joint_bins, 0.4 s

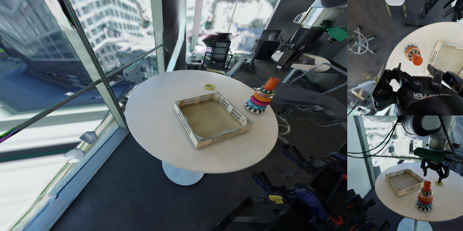R joints -12 15 -10 -116 4 130 -26, 548 -219 223, 0 0 -100, -5 100 1, 87. Camera 348 471 446, 61 -34 -72, -48 -88 1

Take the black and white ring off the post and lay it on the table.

131 133 130 115 130 146 131 230
